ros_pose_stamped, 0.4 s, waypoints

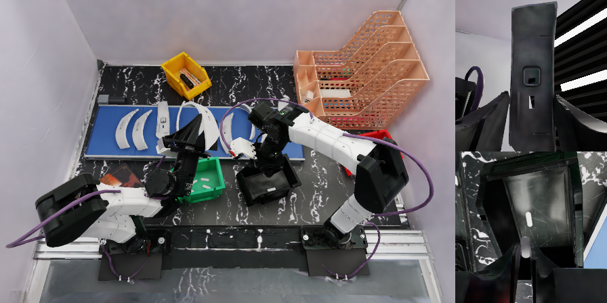R 181 -101 120, -18 30 -94, 98 12 -15, 8. L 225 80 329, 90 -23 38, -14 67 73, 47. Camera -203 36 946, 49 -2 -87, -2 -100 1
right_pose: {position: {x: 0.1812, y: -0.1010, z: 0.1203}, orientation: {x: -0.661, y: -0.729, z: -0.050, w: 0.169}}
right_gripper: {position: 0.0084}
left_pose: {position: {x: 0.2255, y: 0.0804, z: 0.3291}, orientation: {x: 0.304, y: 0.465, z: 0.272, w: 0.785}}
left_gripper: {position: 0.0468}

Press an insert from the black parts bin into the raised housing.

right_pose: {position: {x: 0.1817, y: -0.1105, z: 0.1570}, orientation: {x: -0.765, y: -0.594, z: -0.065, w: 0.239}}
right_gripper: {position: 0.0000}
left_pose: {position: {x: 0.1848, y: 0.0482, z: 0.3291}, orientation: {x: 0.343, y: 0.434, z: 0.203, w: 0.808}}
left_gripper: {position: 0.0028}
